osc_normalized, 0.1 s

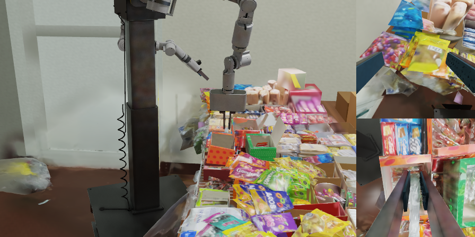R 321 -337 125, 9 17 -98, 90 -43 1, 13. L 507 431 162, 72 4 -70, 3 -100 -3, 94. Base. Camera -465 -2001 829, 29 89 -34, 95 -31 0

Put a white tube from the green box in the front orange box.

[0.008, 0.001, -0.025, 0.000, -0.005, -0.003, 1.00, 0.000, 0.000, 0.000, 0.000, 0.000, 0.000, -1.00, 0.000, 0.000, 0.000]
